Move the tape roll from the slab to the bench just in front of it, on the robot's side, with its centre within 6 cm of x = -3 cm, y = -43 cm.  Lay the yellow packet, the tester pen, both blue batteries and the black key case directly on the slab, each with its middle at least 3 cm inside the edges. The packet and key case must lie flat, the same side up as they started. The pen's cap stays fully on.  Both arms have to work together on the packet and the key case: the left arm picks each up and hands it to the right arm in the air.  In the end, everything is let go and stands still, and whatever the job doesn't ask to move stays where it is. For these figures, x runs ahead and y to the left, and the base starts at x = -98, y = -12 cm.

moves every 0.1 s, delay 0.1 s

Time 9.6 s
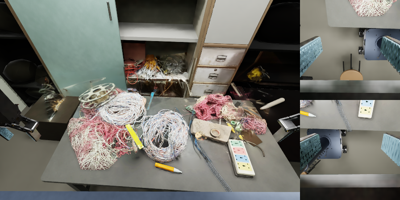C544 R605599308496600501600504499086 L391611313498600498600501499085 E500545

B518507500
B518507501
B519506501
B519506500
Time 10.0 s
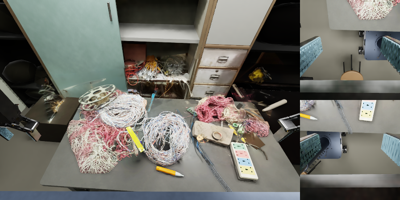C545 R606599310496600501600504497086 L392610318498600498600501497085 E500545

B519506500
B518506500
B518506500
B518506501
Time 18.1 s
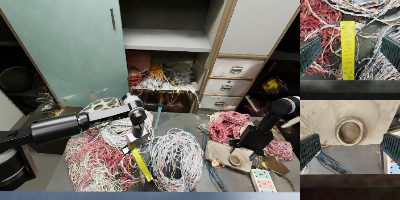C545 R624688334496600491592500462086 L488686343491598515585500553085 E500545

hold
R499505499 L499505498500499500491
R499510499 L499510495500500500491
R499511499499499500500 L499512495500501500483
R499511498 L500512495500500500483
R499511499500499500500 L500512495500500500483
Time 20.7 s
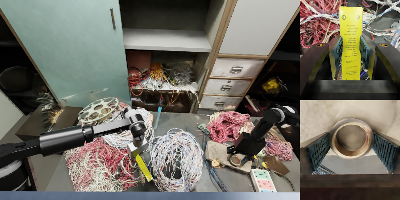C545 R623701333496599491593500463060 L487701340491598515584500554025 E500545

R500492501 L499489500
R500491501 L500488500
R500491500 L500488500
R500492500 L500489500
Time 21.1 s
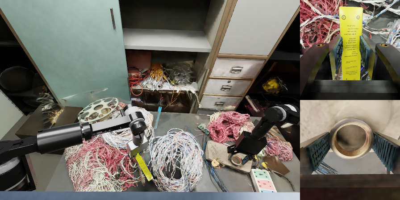C545 R623699333496599491593500463060 L488696340491598515585500553025 E500545

R500492501 L500489500
R500492501 L500488501
R500495500 L500493500
hold
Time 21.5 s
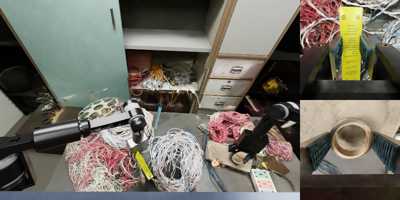C545 R623695333496599491593500463060 L488692340491598515585499553024 E500545

hold
hold
R500501495
R501505480
R501509462
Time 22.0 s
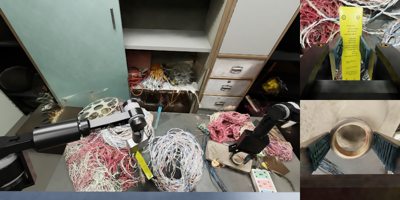C545 R623695332496600491593500463060 L488692340491598515585499553024 E500545

R499509451
R496506449
R495503455
R496501472
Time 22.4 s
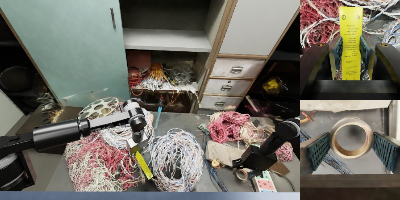C545 R621698312496600491593500463060 L488692340491598515585499553024 E500545

R499500489
R500500498
hold
hold
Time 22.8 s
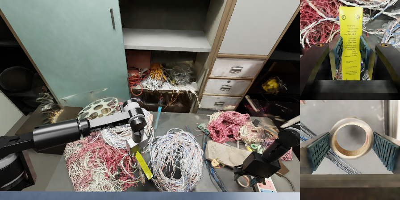C545 R620698307496599491593500463060 L488692340491598515585499553024 E500545

hold
R500505500 L502500498500492500490
R500511500 L504499496500484500490
R500513499 L505498495500483500490
R499512499 L506498494500482500490
R500512499 L505499494499482500490
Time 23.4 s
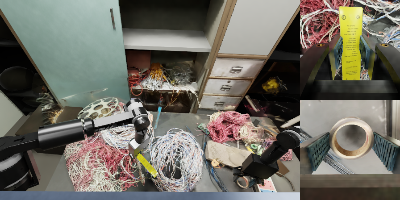C545 R621702307496600491593500463060 L489691338488598513570499572024 E500545

R500512500 L505499494500483500490
R500512500 L506498494500483500490
R499511500 L505498495500482500490
R499508500 L505499495500482500490
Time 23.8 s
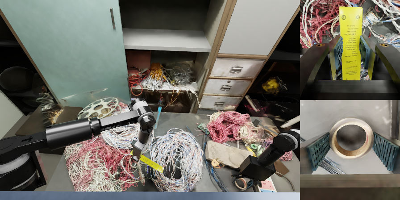C545 R621707307496600491593500463060 L491691336485599508547499588024 E500545

R500505499 L506499494500483500490
R500504499 L505499494500482500490
R500504500 L506498494500482500490
R500502501500499500517 L506498494500482500490
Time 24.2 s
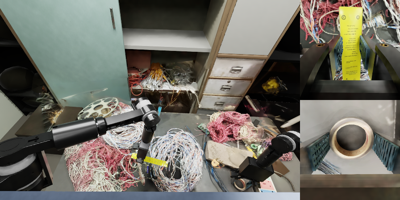C545 R621710307496600491593500463060 L493690333484599504520499598024 E500545

R500500500500499500517 L506498494500483499490
R500499500500500500514 L505499494500483499490
R500499500500500500505 L505499494500482500490
R500494500 L505498494499482500490
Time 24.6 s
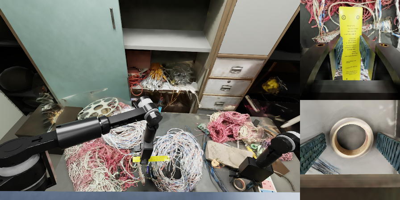C545 R621710307496600491593500464074 L495690331484599500492499600024 E500545

R500488500 L505498495499483500490
R500486500 L505499495500482500490
R500486500 L505499494500482500490
R500486500 L506498494500483500490
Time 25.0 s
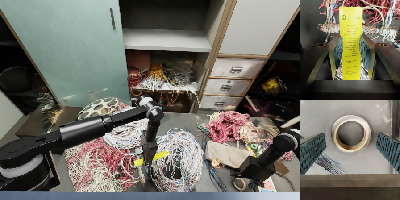C545 R620705307496599491593500464074 L498689328485599494461500592024 E500545

R501487501 L505498495500483500490
R501492501 L503499497500490500490
R500493500 L503499497500492500490
R500490500 L503498497500488500490
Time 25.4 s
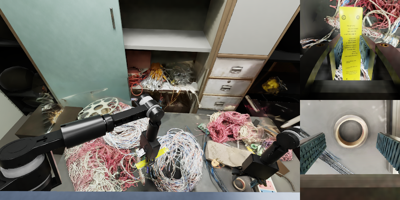C545 R621701307496599491593500464074 L499689326487599491446500584024 E500545

R500491500 L503498497500489500490
R500490500500500500491 L505496495500495500490
R500487500500500500491 L506493493
R500492501500500500483 L505494495
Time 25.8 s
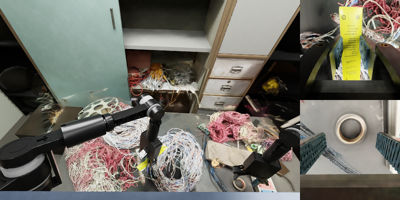C545 R620697307496599491593500464069 L500687325488599490435500576024 E500545

R500497501500500500485 L503496497
R500499500500500500490 L502496498
L502497498
L502497498
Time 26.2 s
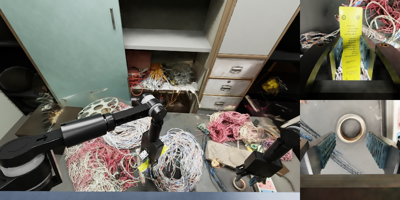C545 R620696307496599491593500464048 L502685323488599490435500576024 E500545

L502497498
L501498499
L501499499
L501499499
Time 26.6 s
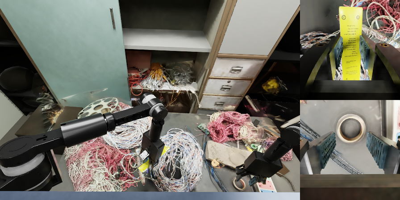C545 R620696307496599491593500464048 L502684323488599490435500576024 E500545

L501498499
L501498499
L501498498
L501498498
L502498499
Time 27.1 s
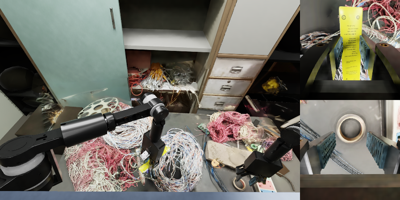C545 R620696307496599491593500464048 L503683322488599490436500576024 E500545

L501499499
L501499499
L501498499
L501498499
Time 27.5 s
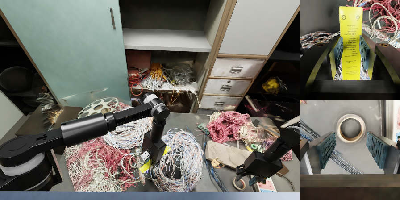C545 R620696307496599491593500464048 L504683321488599490436500576024 E500545

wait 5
R498500502
R491500508500502500500
R481500516500505501500
R471499524500506501500
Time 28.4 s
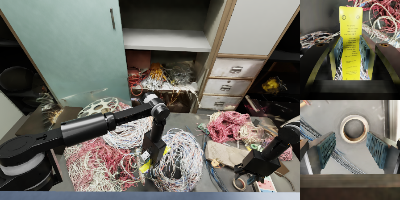C545 R618696309496599491592500461048 L504682321488599490435500576024 E500545

R462497529500507501500
R453494533500507502500
R445491535500508502500
R438488535500509502500
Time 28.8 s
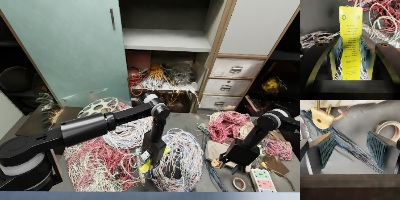C545 R601694322493599491587502450048 L504682321488599490435500576024 E500545

R433484533500508501500
R430480530500508500500
R426477525500509500500
R429475519500509500500
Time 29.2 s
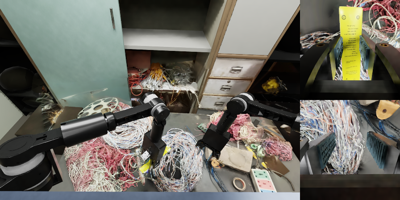C545 R573687336491599492578502437048 L504682321488599490435500576024 E500545

R430474513500507500500
R434474508500507499500
R440476502500506498500
R449479498500505498500
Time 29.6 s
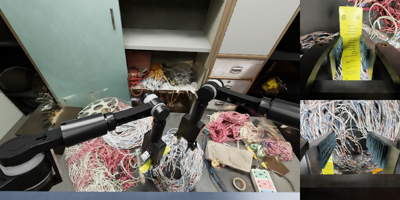C545 R544676341491599493568501427048 L504682321488599490435500576024 E500545

R458482497501504499500
R469486496501502500500
R483492497500502500500
R494497499
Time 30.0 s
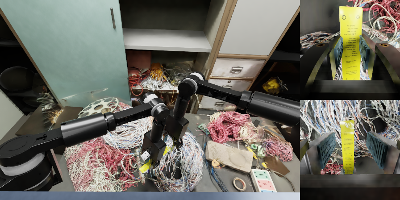C545 R528669340492599494564500423048 L504682321488599490435500576024 E500545

hold
hold
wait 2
R494516497
R483545490500501500500
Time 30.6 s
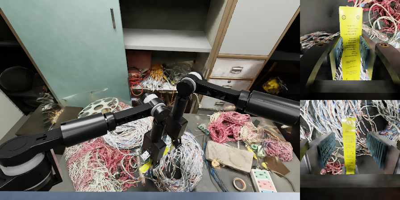C545 R527670340492599494563500423048 L504682321488599490435500576024 E500545

R481550486
R490525490
R498506498
hold
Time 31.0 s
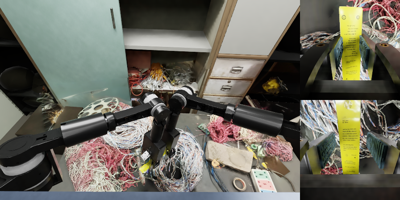C545 R522684335492599493563500422048 L504682321488599490435500576024 E500545

hold
hold
hold
R500500500500501500491
R500500500500501500491
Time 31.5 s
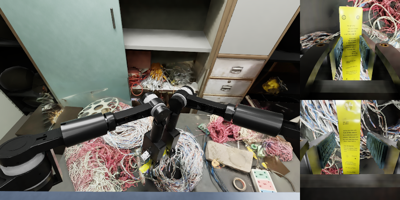C545 R522684336492599493562500422047 L504682321488599490435500576024 E500545

R500500500500500500483
R500500500500500500483
R500500500500500500483
R500500500500500500483
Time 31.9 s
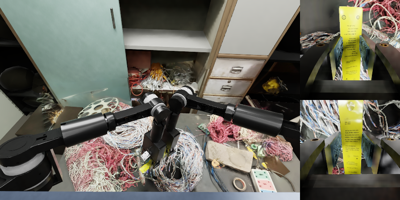C545 R522684336492599494563500422028 L504682321488599489436500576024 E500545

R500500500500500500483
R500500500500500500484
R500500500500500500491
R500500500500500500491
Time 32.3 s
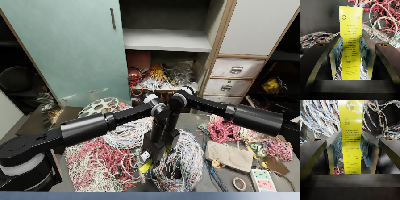C545 R522684336492599494563500422026 L504682321488599489435500576024 E500545

R500500500500500500491
hold
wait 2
L500499500500500500535
L500499500500500500535
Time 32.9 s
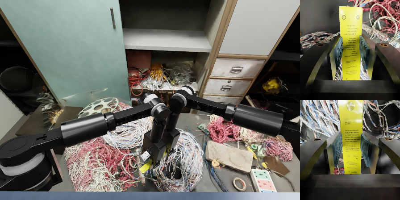C545 R522684336492599494563500422026 L504682321488599490435500576030 E500545

L500500500500500500527
L500499500500500500508
L498495498
L497491496
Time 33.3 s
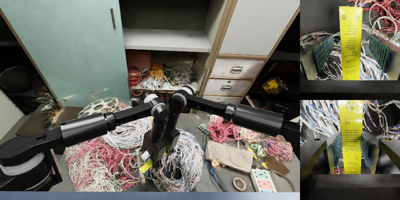C545 R522684336492599494563500422026 L504682321488599490436500577057 E500545

L496490496
L495491498
L495491497
L495490497
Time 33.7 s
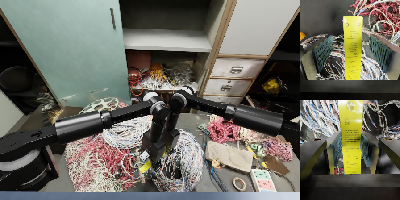C545 R522684336492599494563500422026 L503678319488599490436500577057 E500545

L496490496
L495490496
L497494498
hold
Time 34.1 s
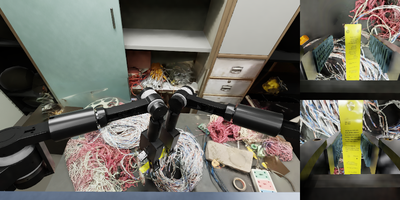C545 R522684336492599494563500422026 L501674317488599490436500577057 E500545

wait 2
R503500501
R510502504500499499490
R520504509500497499490
R530506513500496500490
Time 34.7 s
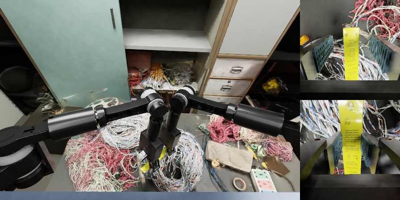C545 R524684337492600494564500423026 L501674317488599490436500577057 E500545

R540508516499495500490
R549510518499494500490
R554510518499494500490
R563510518499494499490
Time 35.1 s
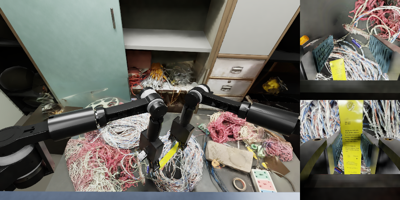C545 R543688345493599492571499430026 L501674317488599490436500577057 E500545

R567509516500493500490
R573509514500492500490
R575508510500492500490
R576506506500492500490
